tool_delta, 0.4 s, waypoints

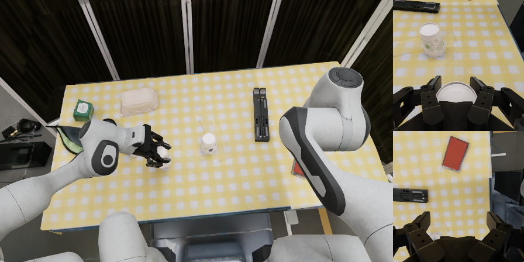R 301 808 388, -1 100 2, -1 2 -100, 85. L -138 1005 437, 71 70 4, 5 1 -100, 47. Camera 1121, -2 88 47, 100 2 0

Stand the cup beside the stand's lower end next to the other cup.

L547430571502498497499
